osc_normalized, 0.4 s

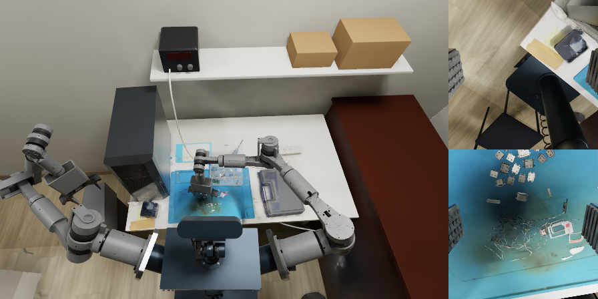R 306 65 32, 0 -1 -100, -17 -99 0, 81. L 199 502 325, -4 -3 -100, 68 -73 0, 81. Camera -134 -25 1243, 51 -1 -86, 0 -100 2

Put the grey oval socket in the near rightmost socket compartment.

[0.000, 0.000, -0.051, -0.004, -0.003, -0.001, 0.33, 0.000, 0.000, 0.000, 0.000, 0.000, 0.000, -1.00]
